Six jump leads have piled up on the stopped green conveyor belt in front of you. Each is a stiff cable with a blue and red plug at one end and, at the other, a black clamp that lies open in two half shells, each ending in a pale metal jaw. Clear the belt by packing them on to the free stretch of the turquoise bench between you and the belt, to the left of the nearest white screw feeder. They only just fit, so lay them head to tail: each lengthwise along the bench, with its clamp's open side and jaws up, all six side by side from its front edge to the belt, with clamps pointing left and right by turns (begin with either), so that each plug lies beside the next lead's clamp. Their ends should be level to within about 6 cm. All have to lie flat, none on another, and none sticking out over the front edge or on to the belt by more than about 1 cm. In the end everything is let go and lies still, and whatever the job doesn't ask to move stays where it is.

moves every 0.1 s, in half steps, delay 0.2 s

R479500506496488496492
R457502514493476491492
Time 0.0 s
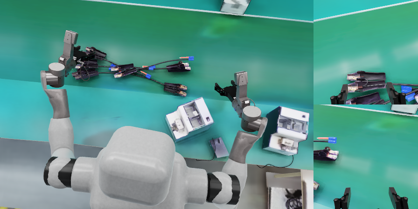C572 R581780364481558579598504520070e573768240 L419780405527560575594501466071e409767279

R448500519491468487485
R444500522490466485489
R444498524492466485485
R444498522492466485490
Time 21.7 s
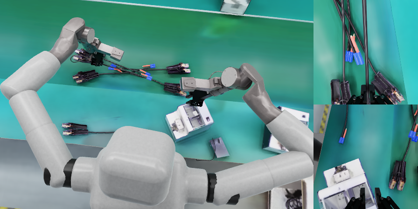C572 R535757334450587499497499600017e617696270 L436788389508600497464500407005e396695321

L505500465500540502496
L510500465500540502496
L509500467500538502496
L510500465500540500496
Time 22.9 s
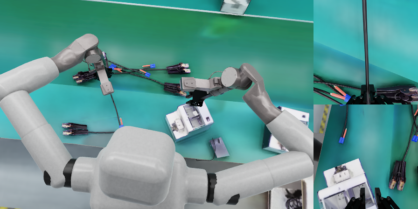C572 R535757334450587499497499600017e617696270 L443789368501600494405499468005e393687318

L512502465500540500496
L511500467502540500496
L512500465502540500496e485510491
L512498465500538500496e485514493
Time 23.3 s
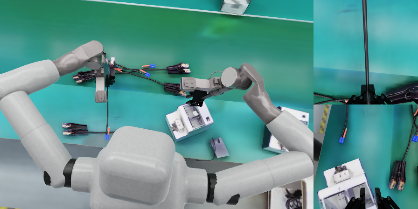C572 R535757334450587499497499600017e617696270 L445790361499600494400499497005e392686317

L514502464500538498496
L514502464500540498496
L514502462500540498496
L514502464500540498496
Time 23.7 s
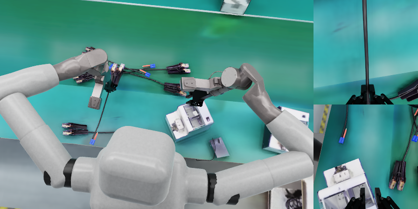C572 R535757334450587499497499600017e617696270 L447790355497600496403499526005e390688316

L512502465500540500496
L512502465500540500496
L514502462500540498496
L514504462500538498496
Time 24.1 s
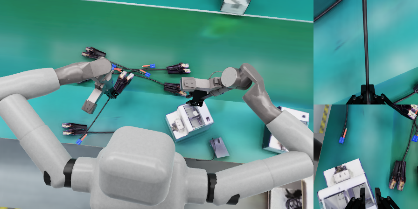C572 R535757334450587499497499600017e617696270 L450790348496600497415498553005e389690315

L514504462500538498496
L514504464500540498496e500498500
L514506462500540498496e504494502
L510506465500540500496
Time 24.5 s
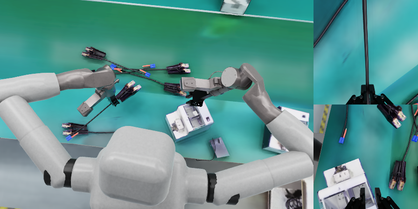C572 R535757334450587499497499600017e617696270 L452791341497600499434498575005e387692315

L512506463500540498496
L510504475500522498496
L508504477498518500496e511480505
L506506483500524500496e515472507
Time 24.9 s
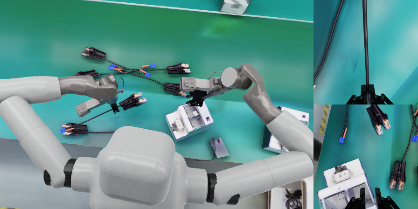C572 R535757334450587499497499600017e617696270 L455792334497600500456498590005e388693315

L506504481500526500496
L503502488500514500496
L503504490500510500496
L503506490502514500496e521462506
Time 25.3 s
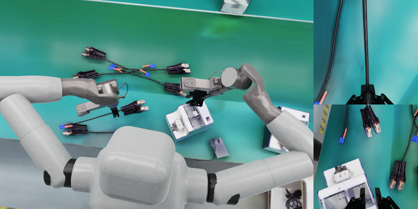C572 R535757334450587499497499600017e617696270 L456793331497600500470499595005e390689316

L505506485500516500496e529450507
L499504490502518502496
L501504492502516500496
L501502492500510500496
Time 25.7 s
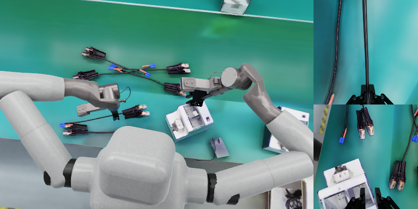C572 R535757334450587499497499600017e617696270 L457794328498600501480499598005e393684317

Le508486501
Le508488501
hold
hold
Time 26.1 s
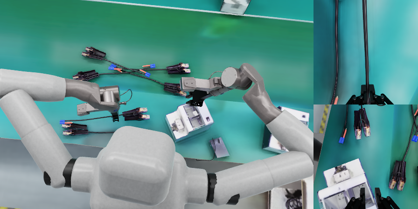C572 R535757334450587499497499600017e617696270 L457794327498600501486499599005e395682318

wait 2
L505508491500514498496
L508516483500528498496
L504530479498526500496
L503536486500518500496
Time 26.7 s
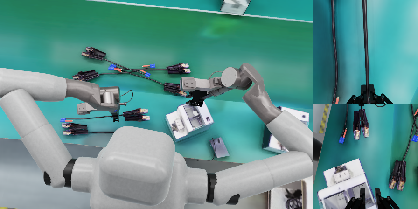C572 R535757334450587499497499600017e617696270 L458795326499600502493498600005e396682318

L499526490498508500496
L498524496
L498524502
L498526500
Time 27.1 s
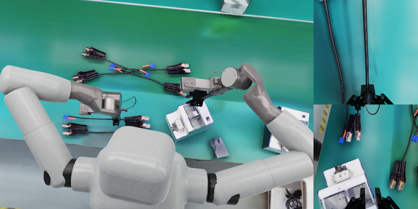C572 R535757334450587499497499600017e617696270 L459800324499600501504499600005e399683320

L498520500
L498518502e496526502
L498512502e492522501
L500512500
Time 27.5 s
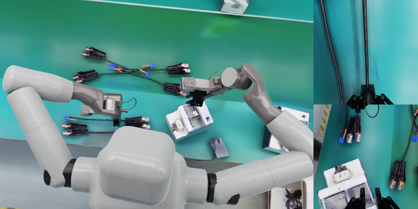C572 R535757334450587499497499600017e617696270 L458804324499600501504499600005e399686322

L500514502
L500514502
L500510502502500502514
L498504502502500502514
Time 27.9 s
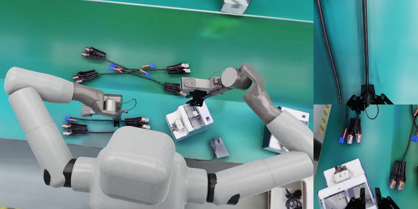C572 R535757334450587499497499600017e617696270 L458807324499600501504499600005e399689322

L500502502500500500511
hold
hold
hold
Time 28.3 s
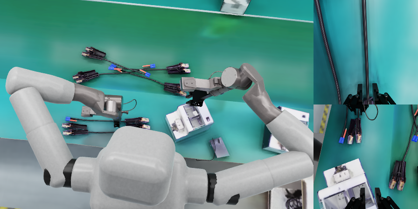C572 R535757334450587499497499600017e617696270 L459808324499600501504499600017e399690322

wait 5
L498470502500492500500
L496442504500486500500
L500440520502474498500
L499456530502466498500
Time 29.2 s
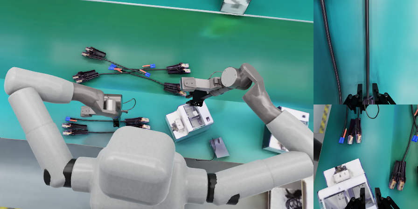C572 R535757334450587499497499600017e617696270 L458804324498600500500500600017e398689321

L496468539502462498500
L494474543502460498500e491480489
L491480545502460498500e499474492
L485484550504462502500
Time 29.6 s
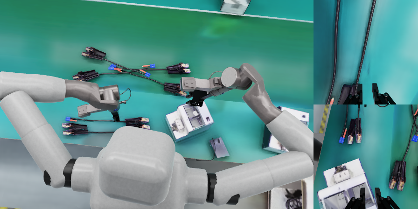C572 R535757334450587499497499600017e617696270 L457796328499600500476500597017e393687318

L487488548504460502500
L489490547502460500500
L489490549502460498500
L487492550502460500500
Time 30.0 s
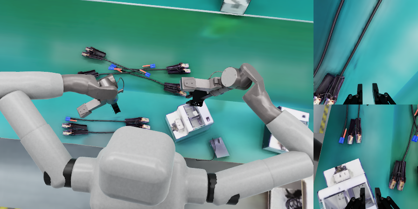C572 R535757334450587499497499600017e617696270 L455794337499600500449499586017e393684317

L487494548502462500500
L487496548502462500500
L487496546502460500500
L487494548502460502500
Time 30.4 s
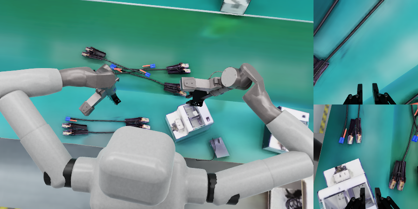C572 R535757334450587499497499600017e617696270 L453792345500600500427500568017e393683317

L487494548502462502500e496516502
L487496548502462500500e490522501
L492498543502460498500
L491496545502460500500
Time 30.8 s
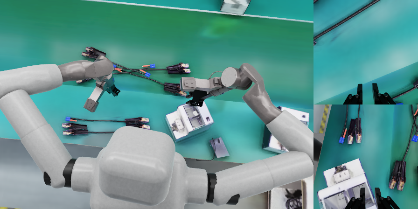C572 R535757334450587499497499600017e617696270 L451792354499600501411499545017e394683317

L488496543502462500500e500516504
L487496546502462500500e496522502
L490498541500460498500
L490496543502460500500
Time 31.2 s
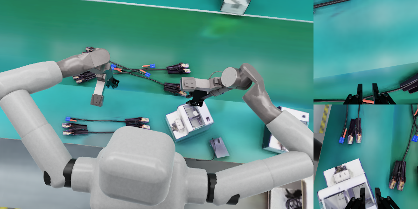C572 R535757334450587499497499600017e617696270 L449791363499600502402499518017e394685318

L491496545502462502500
L488498543500462500500
L488498543500462500500e507518507
L488496543502460500500e507516507
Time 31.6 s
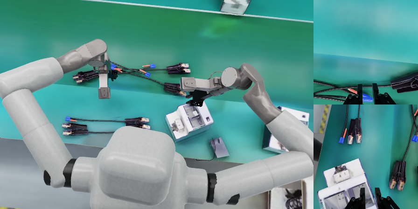C572 R535757334450587499497499600017e617696270 L447790371499600502401500490017e395687320

L494496541502460500500
L490496543500462500500
L490498543500462500500
L490498543502460500500
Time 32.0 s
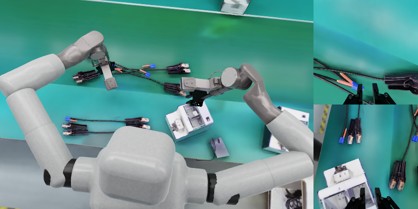C572 R535757334450587499497499600017e617696270 L445790380499600502408500462017e398689321

L492496541502462500500
L490496543500462500500
L490496543500460502500
L492498543502460502500e536502516
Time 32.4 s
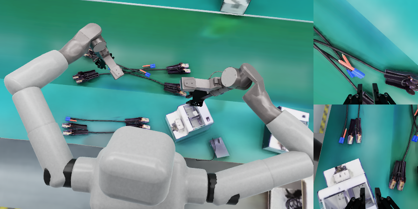C572 R535757334450587499497499600017e617696270 L442789389498600503422500438017e402691324

L494498539502466500500e536500514
L488496535500472502500
L491496529500476502500
L497500514500486500500
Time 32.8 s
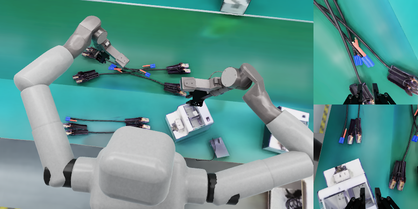C572 R535757334450587499497499600017e617696270 L441789397497600502441500419017e408692326

L499500510500488500500
L497498512500486500500
L499498514500486500500
L499500512500488498500
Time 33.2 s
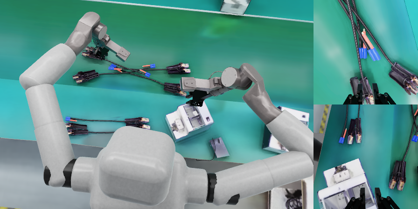C572 R535757334450587499497499600017e617696270 L439788400496600502451500413017e411694328

L499500512500488498500
L499500512500488500500e519500506
L503498508500494500500e517498504
L498498504
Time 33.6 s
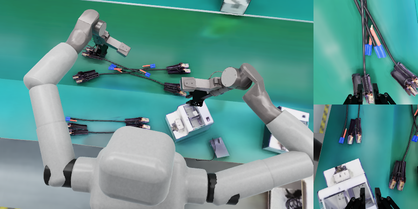C572 R535757334450587499497499600017e617696270 L439788403496600502459500409017e413695328

hold
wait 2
L500520500
L500544500
L500564496
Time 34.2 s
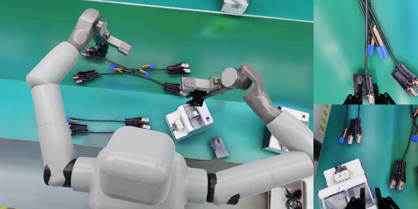C572 R535757334450587499497499600017e617696270 L439789404496600502460500408017e415696329

L501566494
L500554496
L500542496
L500528498
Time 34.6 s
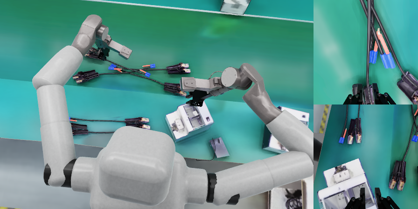C572 R535757334450587499497499600017e617696270 L439799404496600502460500408017e417701330

L502520498
L502510498500500502482
L500506498500500502482
L502504498500500500491
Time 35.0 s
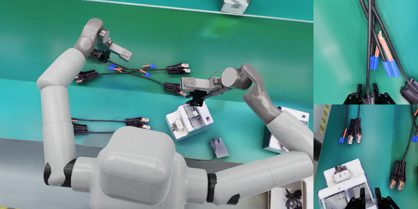C572 R535757334450587499497499600017e617696270 L439804404495600502461500408014e419705330

L502502498500500500496
L502502498500500500496
hold
L500492500
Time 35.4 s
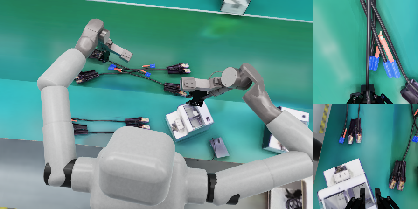C572 R535757334450587499497499600017e617696270 L439804404495600502461500408006e419705330

L500482500
L500458500
L500438500
L500418504
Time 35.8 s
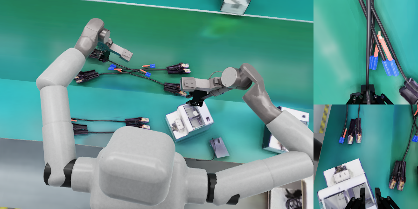C572 R535757334450587499497499600017e617696270 L439802403495600502460500408006e418703330

L500410504
L503440506
L502476504
hold
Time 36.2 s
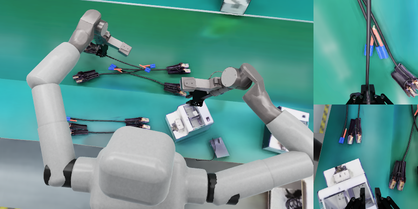C572 R535757334450587499497499600017e617696270 L439788403494600502460500408006e415695329

hold
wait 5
L498502478500498500496
L495506454500494500496
L492506439500492502495
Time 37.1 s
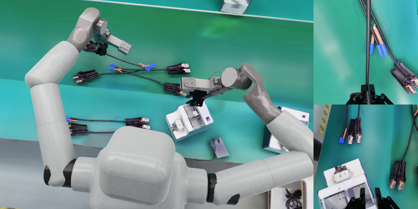C572 R535757334450587499497499600017e617696270 L439786403495600502461500408006e413693328

L491506435502492504496
L493506434502494504495
L493508434500494502496
L493508434500492502496
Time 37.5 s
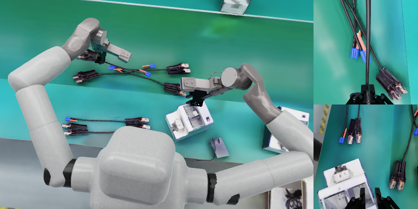C572 R535757334450587499497499600017e617696270 L438788392493600503467501406006e404688324

L493506434502492502496
L495506434502494502495e453504473
L493508434502492504495e455510472
L497510432500492502496
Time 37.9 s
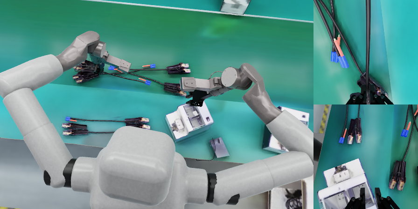C572 R535757334450587499497499600017e617696270 L436789379491600504473502404006e396685319

L497510432500494502496
L495506434502492502496
L493508434500492502496
L493510434500492502496
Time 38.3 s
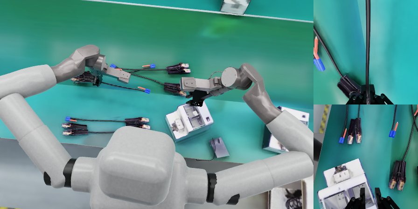C572 R535757334450587499497499600017e617696270 L435790366489599505479502402006e388686314

L493510434500492502496e469522475
L495514432500492502496e470526477
L497518432500492502496
L497522434500492502496
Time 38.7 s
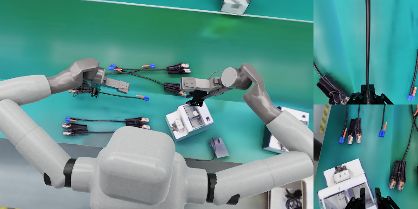C572 R535757334450587499497499600017e617696270 L433792353487599505486503401006e382688309

L497526436500492502496
L496532444500494502496
L497534454498494502496
L498530464
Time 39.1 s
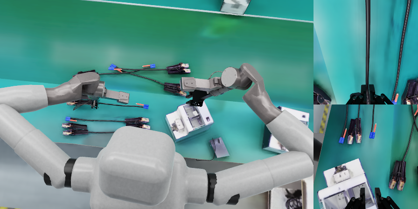C572 R535757334450587499497499600017e617696270 L432796342484599506492504400006e378693306

L500528480500498500496
L501528488
L499524492
L497520494498498502496
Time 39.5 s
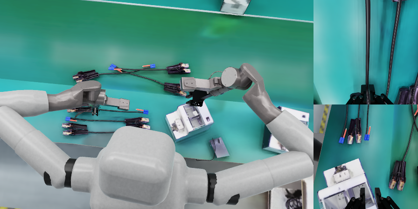C572 R535757334450587499497499600017e617696270 L432801336484599505495504400006e377697306

L498518498
L502518500
L500518500
L500516500e507496509
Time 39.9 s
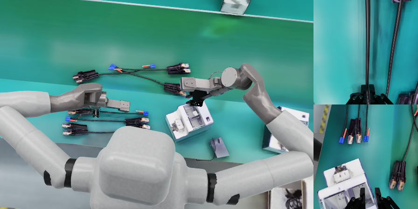C572 R535757334450587499497499600017e617696270 L432805335483598505496504400006e378699307

L500510500500500500514e507492507
L498502502502500500513
L498500502500500500511
hold
